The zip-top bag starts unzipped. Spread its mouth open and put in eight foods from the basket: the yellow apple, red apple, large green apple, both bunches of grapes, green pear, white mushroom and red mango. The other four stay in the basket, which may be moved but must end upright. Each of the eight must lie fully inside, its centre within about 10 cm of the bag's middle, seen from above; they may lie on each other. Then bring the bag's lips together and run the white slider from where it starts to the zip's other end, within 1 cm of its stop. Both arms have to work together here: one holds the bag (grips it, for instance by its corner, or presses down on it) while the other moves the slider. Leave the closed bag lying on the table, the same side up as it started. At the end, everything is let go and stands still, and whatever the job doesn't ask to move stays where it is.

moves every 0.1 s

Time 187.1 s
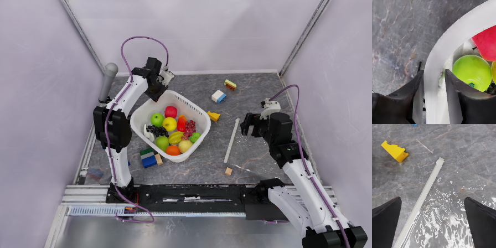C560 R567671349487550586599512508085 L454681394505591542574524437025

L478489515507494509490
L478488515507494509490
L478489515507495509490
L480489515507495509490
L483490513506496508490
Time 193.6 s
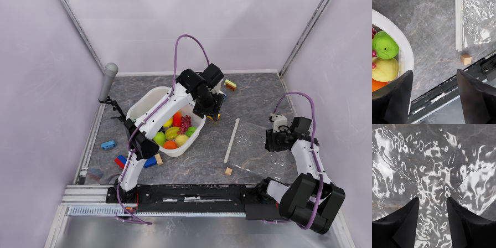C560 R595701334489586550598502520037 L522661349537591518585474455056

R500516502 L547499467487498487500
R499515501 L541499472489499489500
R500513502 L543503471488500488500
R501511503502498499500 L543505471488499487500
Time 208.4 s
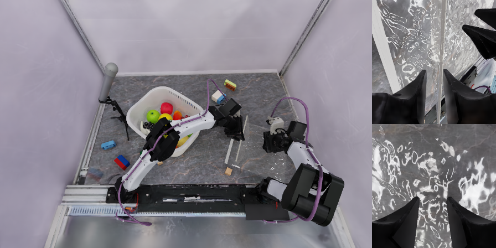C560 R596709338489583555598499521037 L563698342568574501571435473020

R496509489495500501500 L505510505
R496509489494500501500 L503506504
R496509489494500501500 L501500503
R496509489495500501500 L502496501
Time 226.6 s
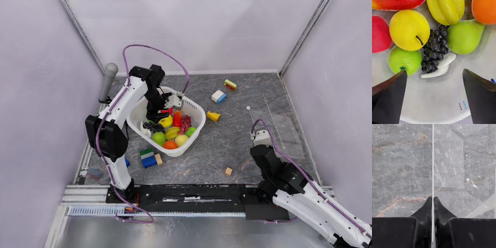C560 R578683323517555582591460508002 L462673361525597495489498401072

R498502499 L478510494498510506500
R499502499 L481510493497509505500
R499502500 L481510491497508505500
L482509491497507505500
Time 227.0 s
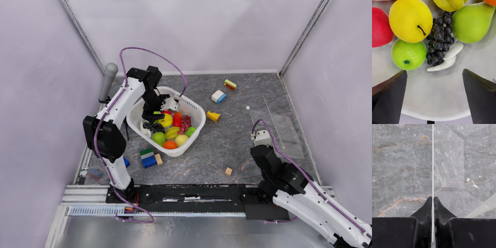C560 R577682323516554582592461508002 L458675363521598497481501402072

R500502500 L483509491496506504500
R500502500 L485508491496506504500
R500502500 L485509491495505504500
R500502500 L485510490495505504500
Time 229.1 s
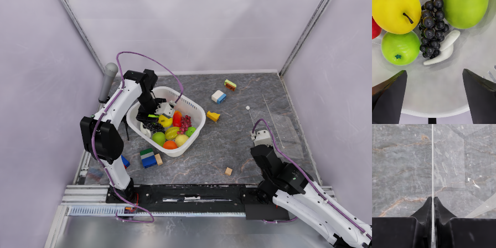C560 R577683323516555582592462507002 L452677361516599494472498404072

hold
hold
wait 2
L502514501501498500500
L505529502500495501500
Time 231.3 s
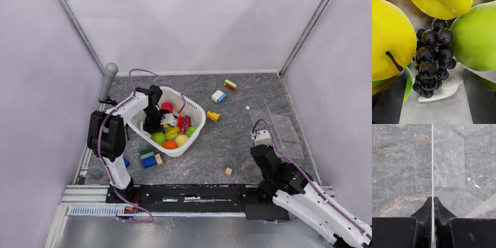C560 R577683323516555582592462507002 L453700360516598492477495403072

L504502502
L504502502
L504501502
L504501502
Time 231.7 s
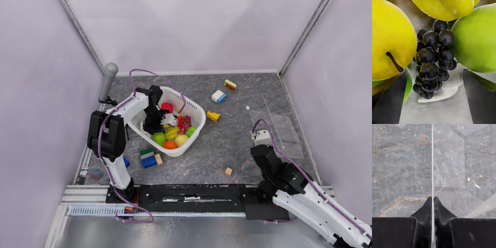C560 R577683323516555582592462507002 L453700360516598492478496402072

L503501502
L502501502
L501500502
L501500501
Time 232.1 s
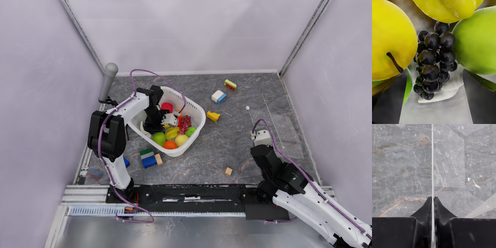C560 R577683323516555582592462507002 L453701360515599493479496402072

hold
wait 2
L501500501501501499460
L501500501501501499460
L500500500500500500460
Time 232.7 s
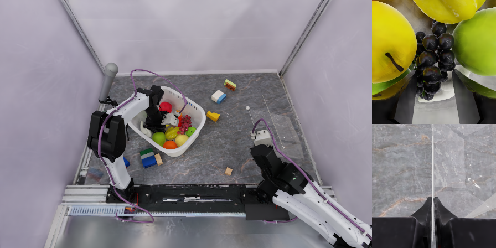C560 R577683323516555582592462507002 L454700360515599494479497402044

L500500500500500500460
L500501500499500500460
L500501500499500500460
L500501500499500500460
L504487502
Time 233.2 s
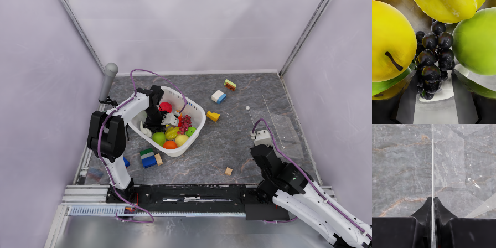C560 R577683323516555582592462507002 L454700361515599494479498402042

L509473504
L513455504
L516445502499500499473
L517437495498497497486
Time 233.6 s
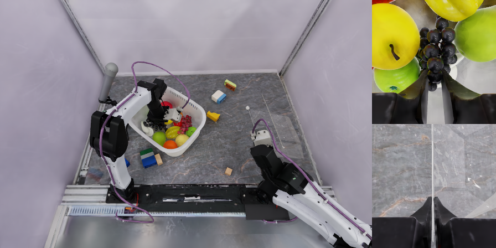C560 R577683323516555582592462507002 L458690363515599495477499403015

L519429491498495495486
L525437487497489489486
L529446483496485485490
L531458480493481482490
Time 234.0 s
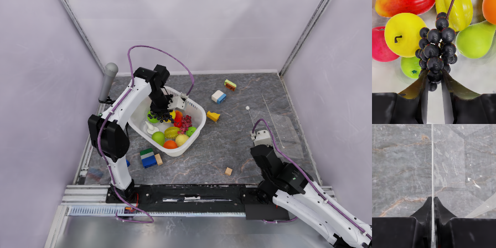C560 R577683323516555582592462507002 L467673363526597499483503401015

L534458480493479479490
L537453484496478477490
L540449486498478475490
L543445489501477474490
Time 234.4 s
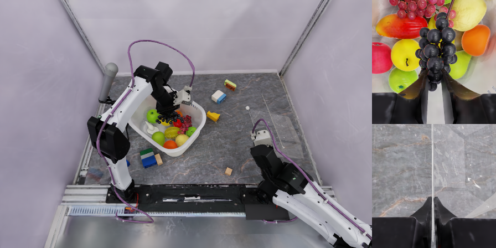C560 R577683323516555582592462507002 L478668359541591498501497400015

L545442491503477473490
L546445493501477474490
L545452493498476476490
L543462494491476480490
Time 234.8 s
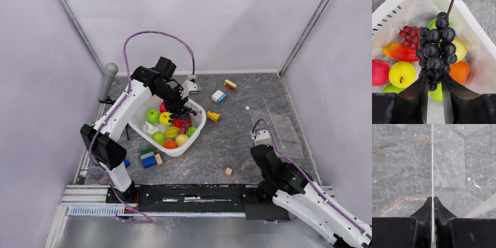C560 R577683323516555582592462507002 L491656356558581508520496402015

L542468494486475484490
L541471495483475486490
L543471498482475487490
L544474499482475487490
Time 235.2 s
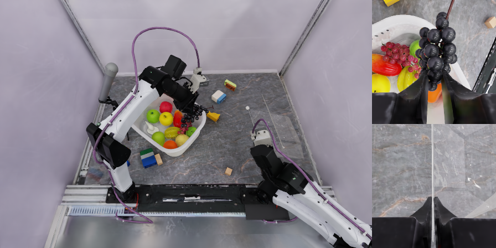C560 R577683323516555582592462507002 L504653353563577508539478410015

L544476498481475487490
L544476497481475487490
L544474498482475487490
L545472500482475487490
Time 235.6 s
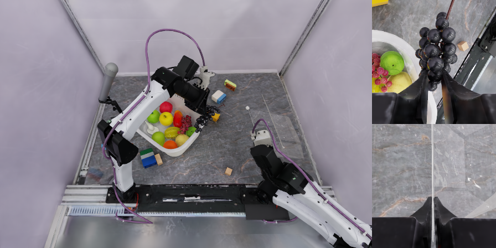C560 R577683323516555582592462507002 L516652350567574506554458427015

L544472501483475487490
L544473502483474487490
L543474502483474488490
L543476504483474488490
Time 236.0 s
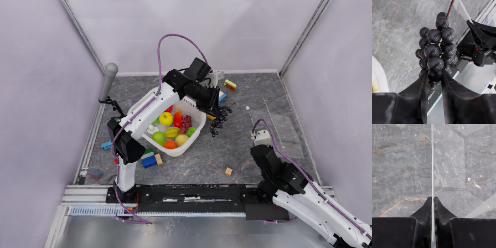C560 R577683323516555582592462507002 L529650347570571506563442449015

L543477506484473488490
L544484507486472487490
L546487508489471486490
L534488510494477488490
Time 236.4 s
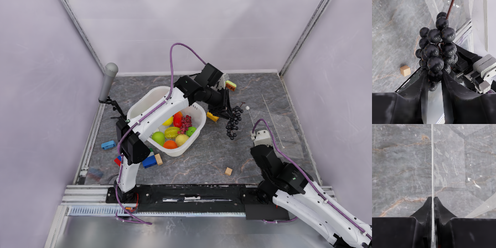C560 R577683323516555582592462507002 L542652345573568509567431473015

L531493510495477488490
L528490513497478487490
L528490513498478487490
L520480513501482488490
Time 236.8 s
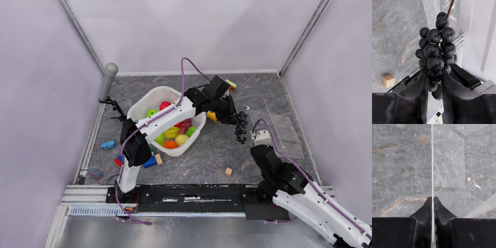C560 R577683323516555582592462507002 L550660344573567515568428491015

L519473513503484487490
L516473514504485488490
L513477514503486489490
L512477512503487490490
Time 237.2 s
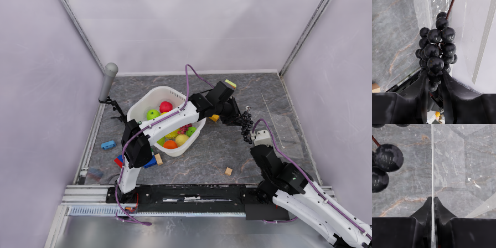C560 R577683323516555582592462507002 L555661344574564521566425498015

L510476511503489490490
L509477512503489491490
L508479512503490491490
L508479511503490492490
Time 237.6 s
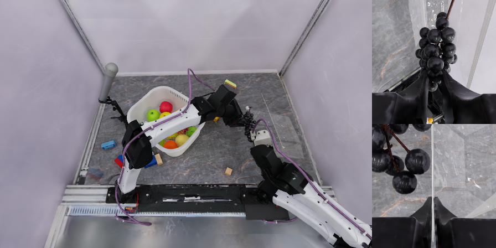C560 R577683323516555582592462507002 L558661343575562524563423503015

L507480511503491492490
L505479511504492493490
L503479512504494494490
L501480512504494494490
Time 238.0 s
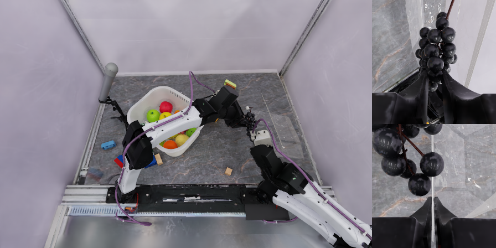C560 R577683323516555582592462507002 L559661343575561526562422506015

L500479512504495495490
L500479512505495495490
L500480511505496495490
L500480510504496495490
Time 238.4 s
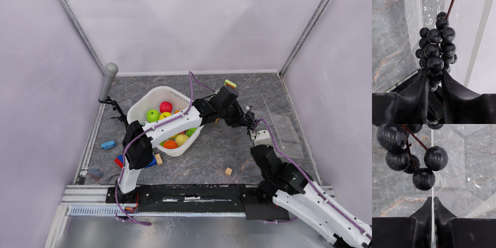C560 R577683323516555582592462507002 L560661344575560528561421506015

L500481508503497495490
L499484505502498496490
L499485502502499497490
L499487500
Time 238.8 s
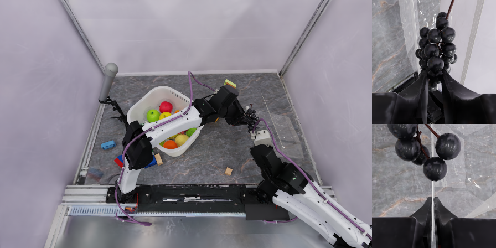C560 R577683323516555582592462507002 L560659345576558530559419506015

L499489499
L499493500
L500497500
hold
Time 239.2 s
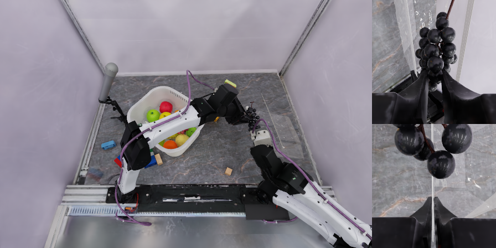C560 R577683323516555582592462507002 L560656345577556531558418505015

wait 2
L511509501
L522518502
L531525503
L537536504
L529540500497500504490
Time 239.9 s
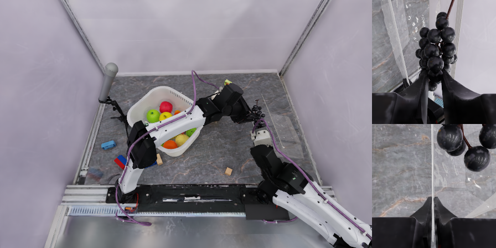C560 R577683323516555582592462507002 L566655347578553533555417503015

L525538500497500504490
L522529502498499503490
L522523504
L517524502
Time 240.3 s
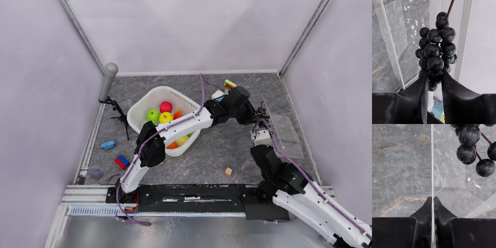C560 R577683323516555582592462507002 L573660348578553533555416504015

L514529499498500504490
L512531498497500504490
L513530499498500504490
L513530499497500504490
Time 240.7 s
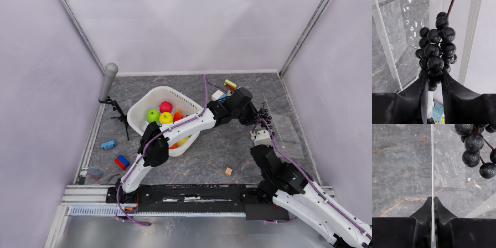C560 R577683323516555582592462507002 L576662348578553533555417504015

L513529499498500504490
L512529499498500504490
L512528498498500504490
L510525496498501504490
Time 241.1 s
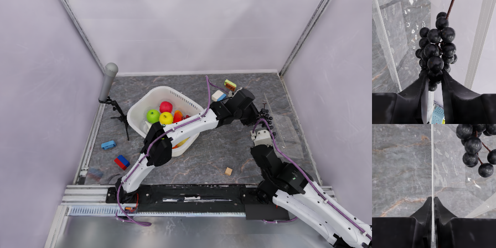C560 R577683323516554583593463507002 L578665349577554533556417504015

L509523496498501503490
L507521495498501503490
L506520495498501503490
L506520495498501503490
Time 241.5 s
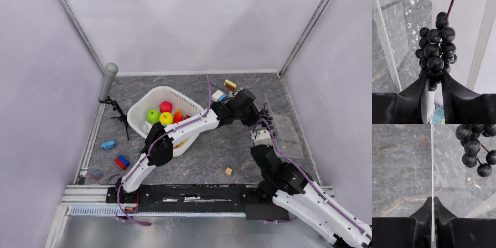C560 R577683323516554583593463507002 L578665349577554534556417504015

L506520495498501503490
L506519496498501502490
L504515497
L501507500
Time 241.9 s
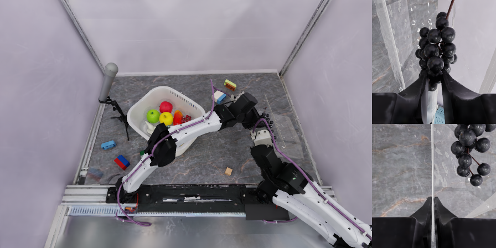C560 R577683323516554583593463507002 L580670347576557532558419505015

L499501503
L498498503
L498498503
L498499502
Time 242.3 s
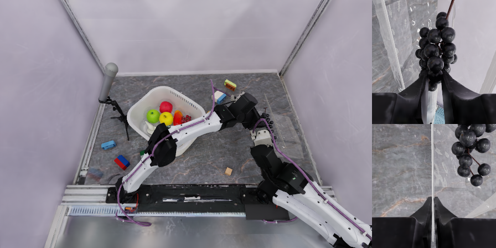C560 R577683323516554583593463507002 L580670347576556532558419505015

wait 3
L499501498
L499501498
L499501499
hold
hold
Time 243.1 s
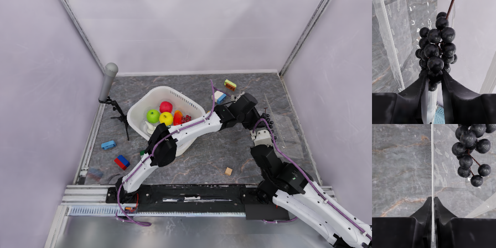C560 R577683323516554583593463507002 L580670347577556532558418505015

hold
hold
L499498500
L499498500
L499498500500500500538
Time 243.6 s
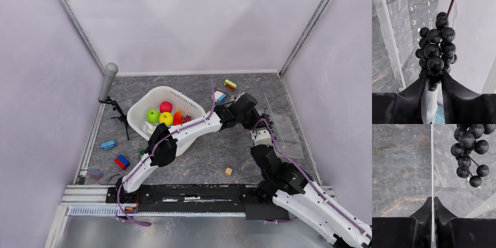C560 R577683323516554583593463507002 L580671347576556531558419505016

L499498500500500500538
L499497500500500500534
L499498500
L499498500
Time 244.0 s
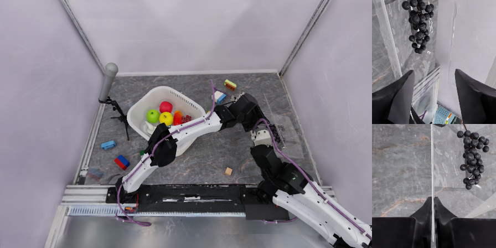C560 R577683323516554582593463507002 L580671347576556531558419505051

L499498500
L499498500
L486489499
L473479498
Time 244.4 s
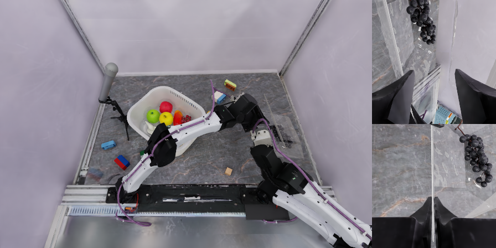C560 R577683323516554582593463507002 L579671346576558531559419506051

L455464497
L446447500
L444453504503500500529
L447470506503501504529
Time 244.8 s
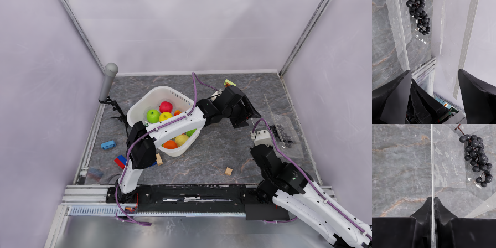C560 R577683323516554582592463507002 L563654346577554533555417506069

L451493505503502510521
L466516502500503512500
L465527502500504516500
L461526503500504517500
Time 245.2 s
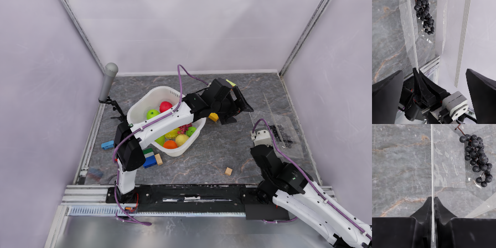C560 R577683323516554582592463507002 L554651347575557534559419504080

L452522505501504518500
L457514505502503514500
L456511505503503514500
L455514504503504515500
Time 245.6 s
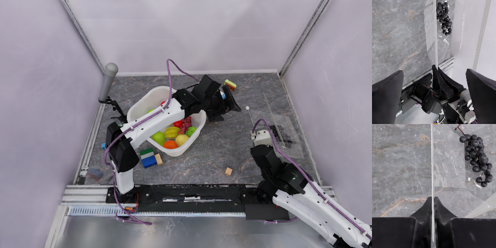C560 R577683323516554582592463507002 L540653350568564535568427502080

L451518505502504518500
L457519505501504516500
L456519505501504516500
L454519504501504517500
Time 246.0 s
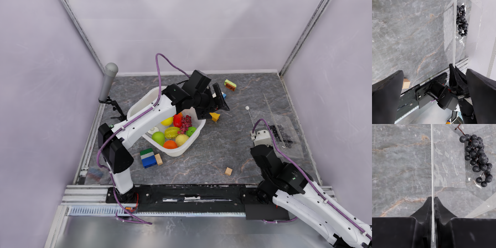C560 R577683323516554582592463507002 L529654353561570536576435499080

L449519504501504518500
L456517504501503516500
L454517504501503517500
L453518504501504518500
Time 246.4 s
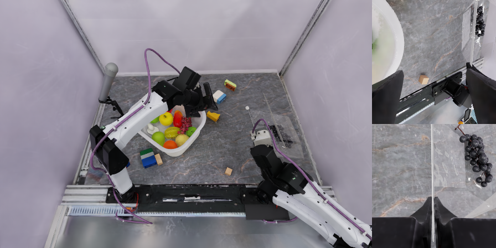C560 R577683323516554582592462507002 L517654354555575536582442497080

L447519505501504519500
L454518504501503517500
L454522504501503517500
L454525503501503517500
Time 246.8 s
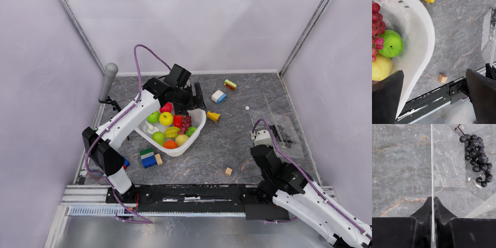C560 R577683323516554582592462507002 L506656357547579538587451495080

L452529504501503518500
L460526504500502515500
L467525504500503513500
L474525502500503511500
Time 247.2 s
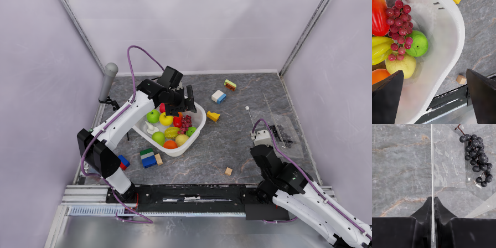C560 R577683323516554582592462507002 L495661358539584539592461493080

L476527502500503511500
L479524504500502509500
L483519507502502507500
L486516507502502506500
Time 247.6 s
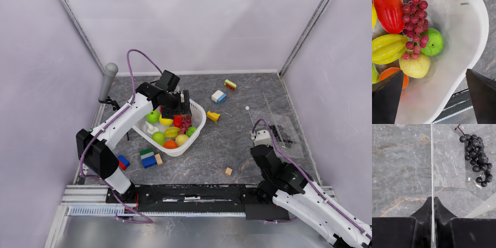C560 R577683323516554582592462507002 L490667357535586537594466492080

L487514506502501506500
L488513506502501506500
L488513506501501505500
L488514506501501505500
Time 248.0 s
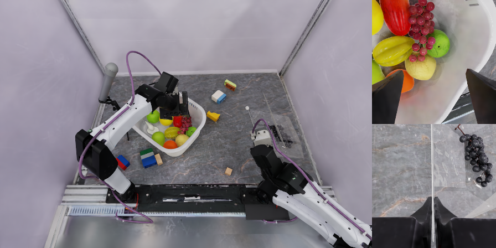C560 R577683323516554582592462507002 L488669358533586538594468491080

L489512505500501505500
L492510504500501505500
L494508503500501504500
L494508503500501504500
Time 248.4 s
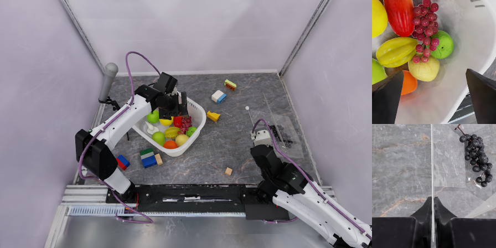C560 R577683323516555582592462507002 L487670358532586538594469491080

L494508503500501504500
L494508503500501504500
L495507502500500504500
L496507502
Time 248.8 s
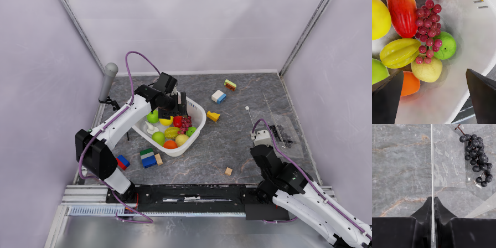C560 R577683323516555582592462507002 L485670359531587539595471490081

L498506501
L499505500
L500505500
L501504500
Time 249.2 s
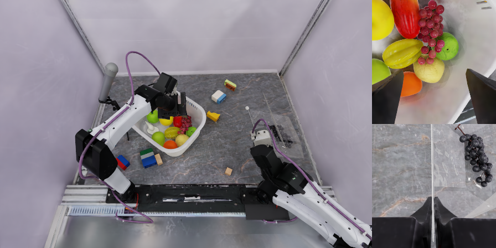C560 R577683323516555582592462507002 L485671359530587540595472490081

L501504500
L501503500
L501502500
hold
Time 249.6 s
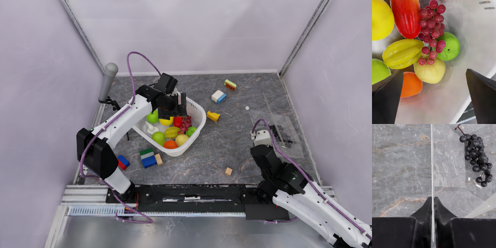C560 R577683323516555582592462507002 L485672359529587539596473490081

hold
hold
L505513503504496505500
L510526506508492510500
L510526506507492510500
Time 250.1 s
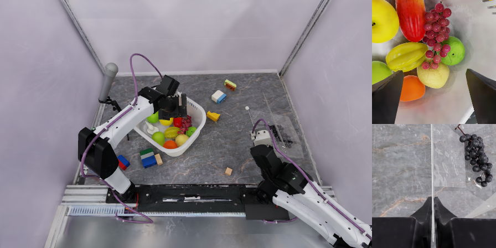C560 R577683323516555582592462507002 L485676360523588542597479492081

L514531508509490512500
L513530515513487512500
L510522514513488510500
L509525514512489509500
